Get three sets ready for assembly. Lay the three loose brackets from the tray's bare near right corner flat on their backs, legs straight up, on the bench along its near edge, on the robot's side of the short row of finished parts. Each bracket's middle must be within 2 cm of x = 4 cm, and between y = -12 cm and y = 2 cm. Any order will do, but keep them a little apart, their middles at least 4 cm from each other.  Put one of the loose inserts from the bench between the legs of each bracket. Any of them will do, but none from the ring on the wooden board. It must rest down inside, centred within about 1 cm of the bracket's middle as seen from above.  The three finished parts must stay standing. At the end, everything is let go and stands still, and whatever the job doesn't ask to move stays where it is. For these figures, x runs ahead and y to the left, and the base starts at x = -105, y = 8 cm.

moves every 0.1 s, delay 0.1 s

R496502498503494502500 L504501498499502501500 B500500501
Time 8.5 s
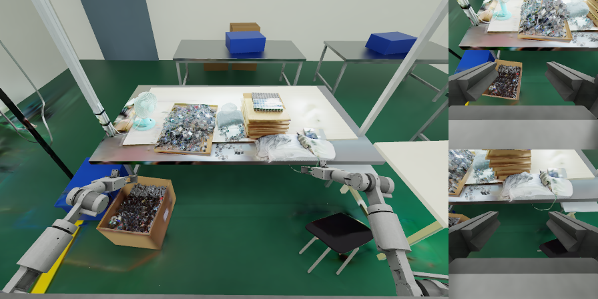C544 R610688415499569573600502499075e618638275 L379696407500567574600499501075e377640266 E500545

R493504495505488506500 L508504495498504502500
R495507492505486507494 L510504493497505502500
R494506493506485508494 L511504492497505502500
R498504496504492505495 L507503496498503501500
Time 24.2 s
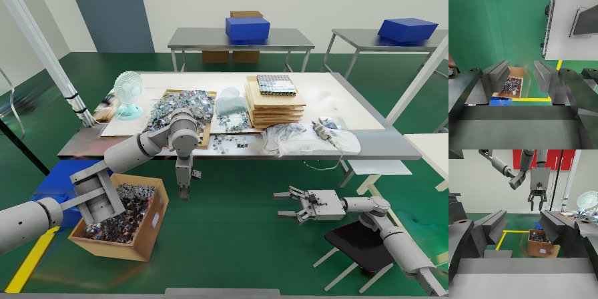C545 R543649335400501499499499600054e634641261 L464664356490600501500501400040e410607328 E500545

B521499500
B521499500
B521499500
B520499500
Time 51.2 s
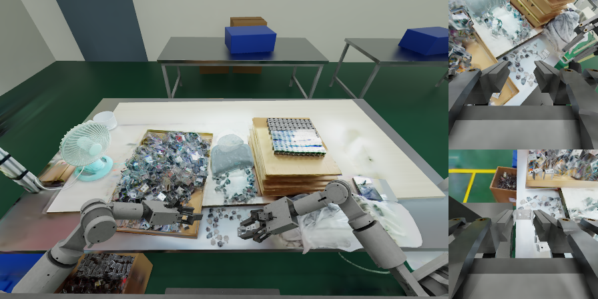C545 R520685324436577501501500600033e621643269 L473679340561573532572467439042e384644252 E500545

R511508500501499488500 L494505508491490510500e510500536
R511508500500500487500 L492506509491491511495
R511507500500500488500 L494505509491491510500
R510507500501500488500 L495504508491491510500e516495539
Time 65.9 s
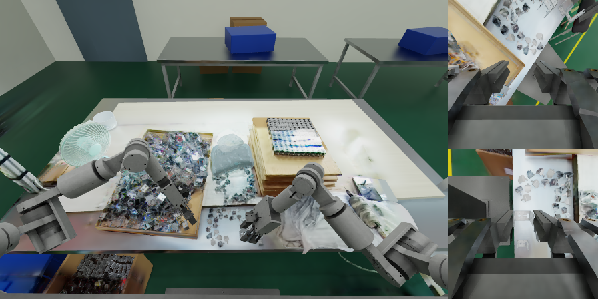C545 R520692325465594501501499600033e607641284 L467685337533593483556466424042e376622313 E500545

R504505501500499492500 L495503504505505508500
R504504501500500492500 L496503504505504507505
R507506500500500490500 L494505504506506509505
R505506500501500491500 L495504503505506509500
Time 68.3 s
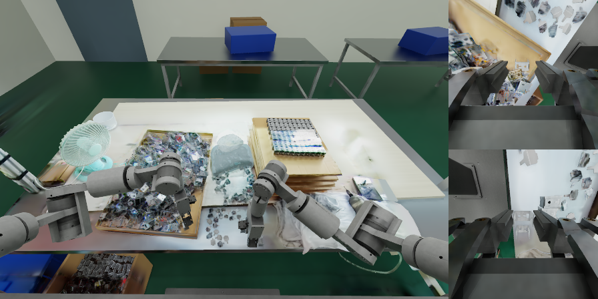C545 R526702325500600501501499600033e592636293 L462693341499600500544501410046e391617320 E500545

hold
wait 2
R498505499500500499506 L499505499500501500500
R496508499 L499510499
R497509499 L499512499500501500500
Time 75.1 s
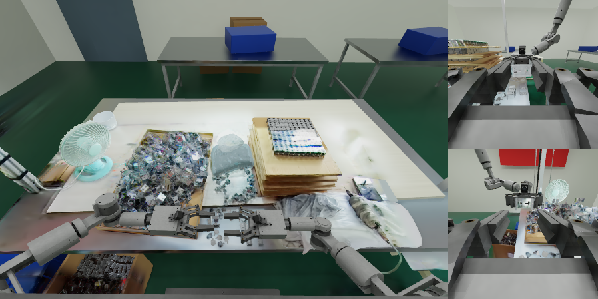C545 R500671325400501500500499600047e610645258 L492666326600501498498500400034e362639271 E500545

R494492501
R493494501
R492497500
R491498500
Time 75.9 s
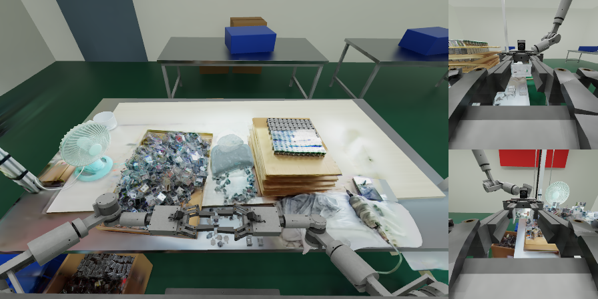C545 R494667326400500500500499600047e608645259 L492666326600501498498500400033e362639271 E500545

R500501500500500500487
R500501500500500500487
R500500500500500500487
R500500500500500500487
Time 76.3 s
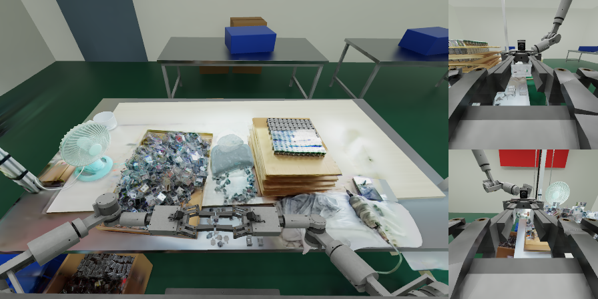C545 R494667326400500500500499600033e607645259 L492666326600501498498500400033e362639271 E500545

R500501500500500500494
R500500500500500500494
R500500500500500500494 L500500501500500500514
R500500500500500500504 L500500501500500500514
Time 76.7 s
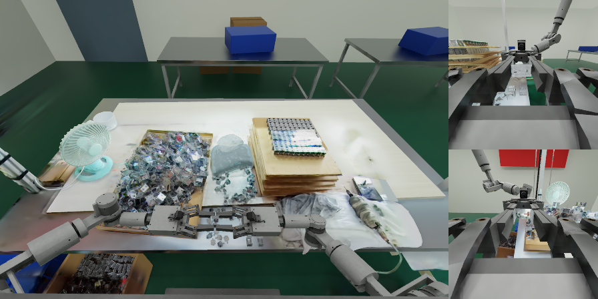C545 R494667326400500500500499600033e607645259 L492666326600501498498500400035e362639271 E500545

L500500500500500500512
hold
R505501499 L496500500
R510501500 L493500500
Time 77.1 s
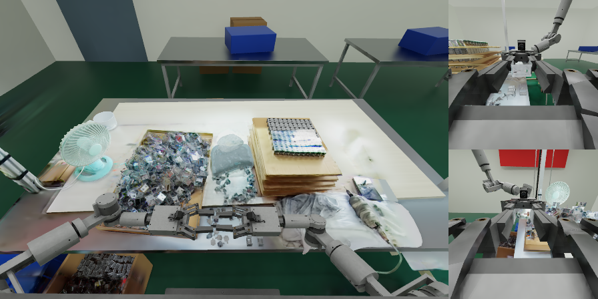C545 R494667326400500500500499600033e608645258 L491666326600501498498500400046e362639270 E500545

R510505500500500494500 L491501500
R508509499500500487500 L491501500
R508512500501500484500 L491500500
R507514499501500483500 L490499500
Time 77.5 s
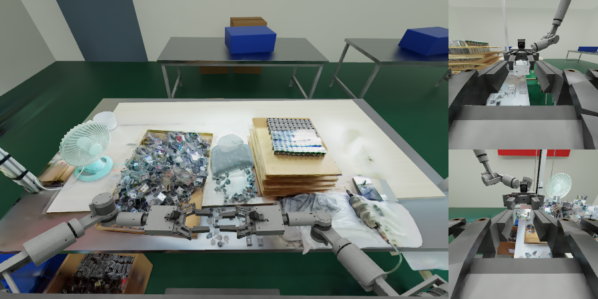C545 R498670325401515500500500600033e614645258 L488666326600501498498500400046e360638270 E500545

R507514499501500482500 L491499499
R507514499501500482500 L491499498
R507513500501500482500 L491499498
R507513500501500483500 L491499498
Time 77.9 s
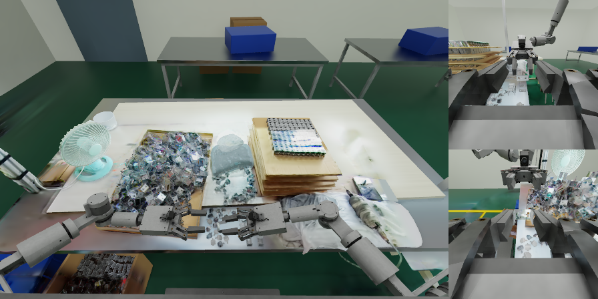C545 R501676325409541500501501600033e620645261 L484666325600501498498500400046e357637268 E500545

R507513500502499483500 L491498498
R507513500502499482500 L491498498
R507512501501500482500 L491498498
R506512500501500483500 L491499498
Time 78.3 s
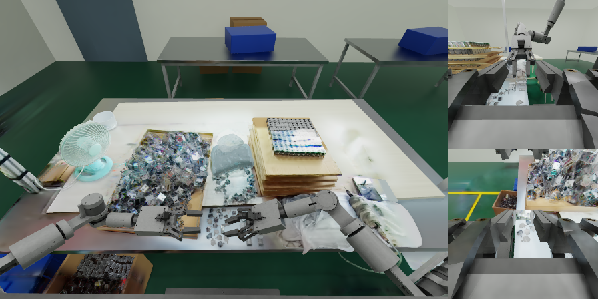C545 R504682325422563501501500600033e620644269 L480665324600501498498500400046e354636267 E500545

R506511500501499483500 L491499498
R506511500501499483500 L491498499
R506511501501499483500 L491498499
R506511500501499483500 L491498498
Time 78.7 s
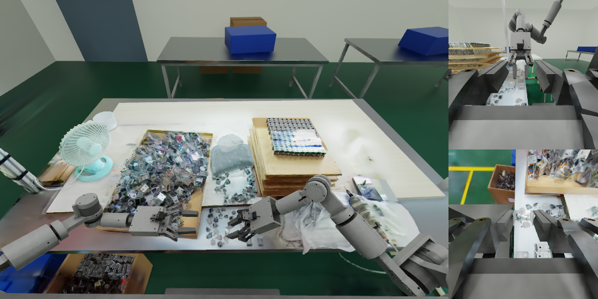C545 R507687325441580501501500600033e613642279 L476664324600501498498500400046e352636266 E500545

R506511500501500482500 L491498498
R506511500501500482500 L491499498e498500494
R505510500501499483500 L491499498e499501494
R505510500500499484500 L492499498
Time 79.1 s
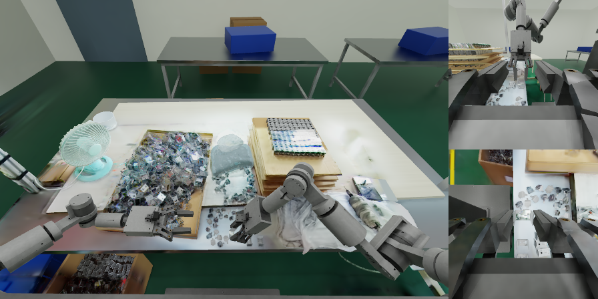C545 R510692325463593501501499600033e603639288 L473663323600501498498500400046e350635264 E500545

R503505501500500491500 L495499499
R502505500500500491500 L495499499
R504508499500500488500 L494499499
R503506500501500489500 L495499499
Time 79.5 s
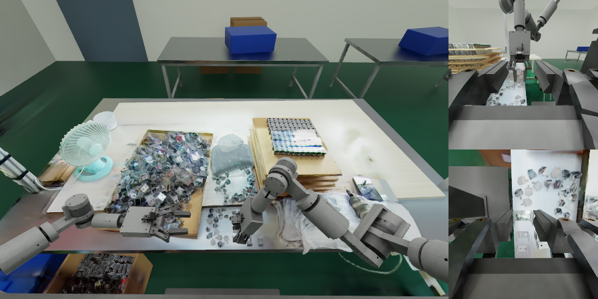C545 R512695325479598501501499600033e594636293 L470663322600501498498500400046e349635263 E500545

R503506500500500491500 L495499499
R503506500500500491500 L495499499
R502505500500500491500 L495500499
R502504500500499492500 L496500499
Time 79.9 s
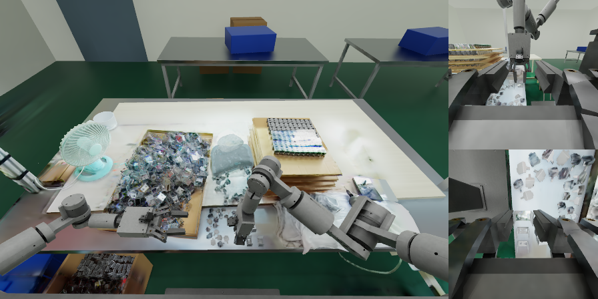C545 R513698325493600501501499600033e586633296 L468662322600501498498500400046e348634262 E500545

R501504500500499495500 L496499499
R501504500 L496499499
R501505500500500498500 L497500499
R500504499 L497500500
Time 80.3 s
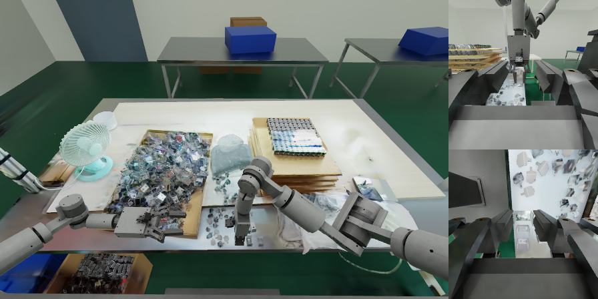C545 R514699324499600501500499600033e583631298 L467662322600501498498500400046e347633261 E500545

R500503500e501497506 L497500500
R501504500500500499500e502497508 L498500499
R501503501 L498499499
R500502500 L498500500
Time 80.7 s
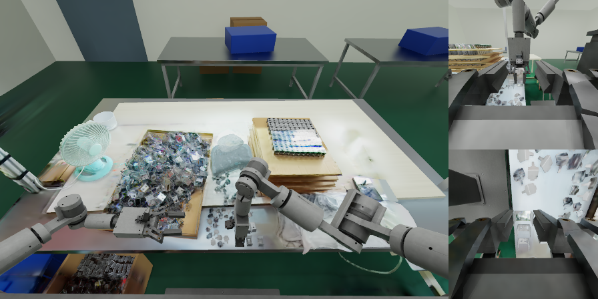C545 R515701324500600500500500600033e583631299 L466662321600501498498500400046e346633261 E500545

R499503500 L498500500
R500504500 L498500500
R500503500 L497499500
R500503500 L497499499
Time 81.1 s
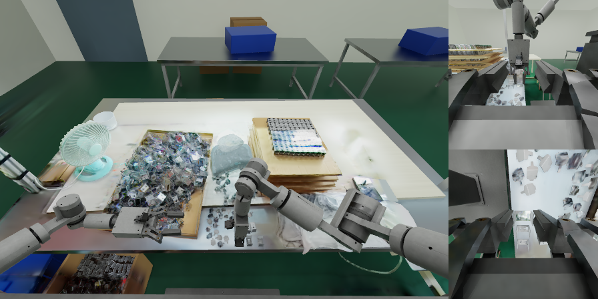C545 R514701324500600501500499600033e583631299 L465662321600501498498500400046e346633261 E500545

R500504500 L498500499
R500504499e502498506 L498500499
R500503499e502497507
R500501501
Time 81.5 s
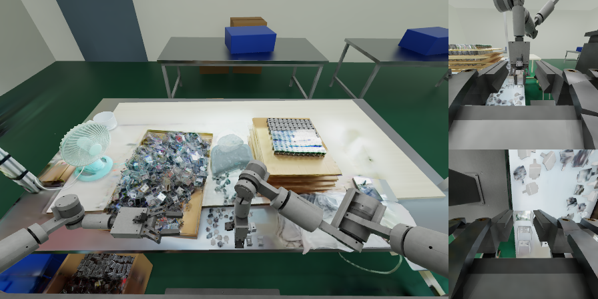C545 R515703324500600501500499600033e584631299 L464661321600501498498500400046e345633261 E500545

hold
hold
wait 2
R498503500500500500506
R496507500
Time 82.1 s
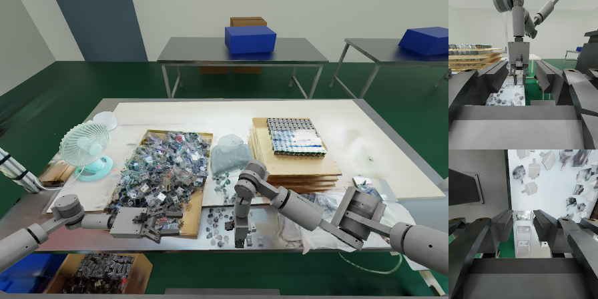C545 R514704324500600501500499600033e584630300 L464661321600501498498500400046e345633260 E500545

R498509500
R499509499
R500507499
R500506500
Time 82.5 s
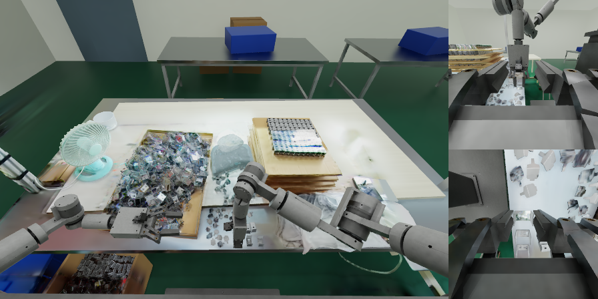C545 R513707325500600501501499600033e583630300 L464661321600501498498500400046e345633260 E500545

R500506500
R500505500
R500503500e501498505
Re501498506
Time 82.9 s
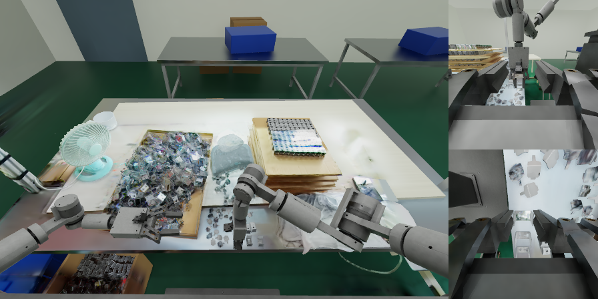C545 R513708324500600501500499600033e583631299 L464661321600501498498500400046e345633261 E500545

R500500500500500499514
R500500500500500499511
R501501501500500500508
hold
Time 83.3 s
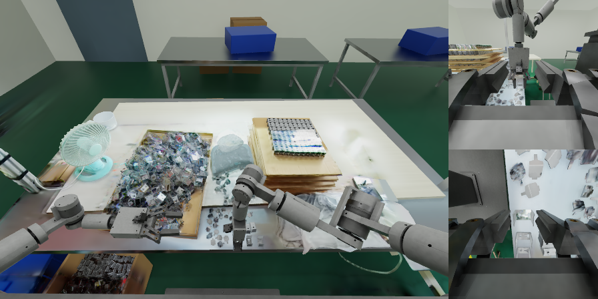C545 R513709324501600501500499600043e583630300 L464661321600501498498500400046e345633261 E500545

R500495499
R500489500
R500487500
R500487501
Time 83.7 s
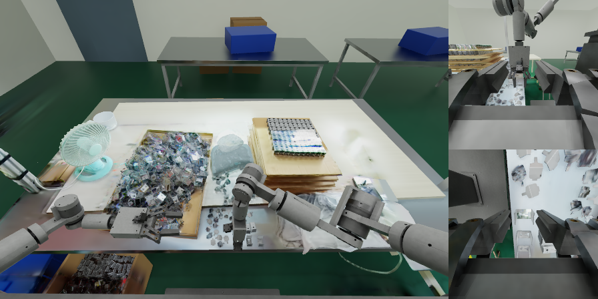C545 R513706324501600501500499600043e583630301 L464661321600501498498500400046e345633261 E500545

R500488501
R501488502
R503491505500505500500e503496508
R505494509500510500500e505497508
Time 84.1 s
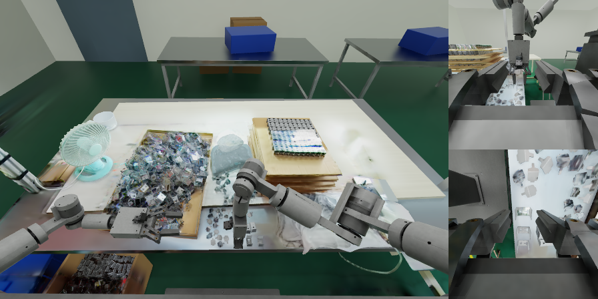C545 R513701324500600501502499600043e583629302 L464661321600501498498500400046e345633261 E500545

R506497511501511500500
R507500511500511500500
R507501511500511500500
R507501511500511500500
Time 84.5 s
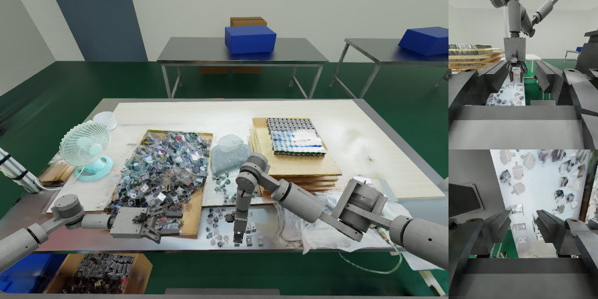C545 R516700330500600502519498598043e585628304 L464661321600501498498500400046e345633261 E500545

R507501511500511500500
R507501512500511500500
R507501511500511500500
R507501511500511500500
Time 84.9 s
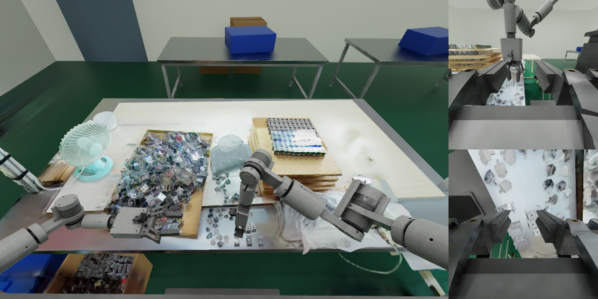C545 R519700334500600501535499593043e586628305 L464661321600501498498500400046e345633261 E500545

R507501511500511500500
R507501512500511500500
R507501512500511500496
R507501511500511500500
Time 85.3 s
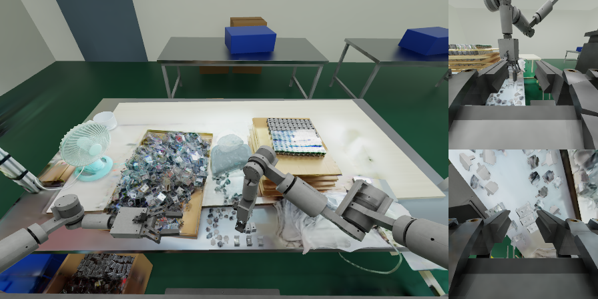C545 R522700338501600501549499587043e587628305 L464661321600501498498500400046e345633261 E500545

R507501511500511500495
R507501511500511500500
R507501511500511500500
R507501512500511500500
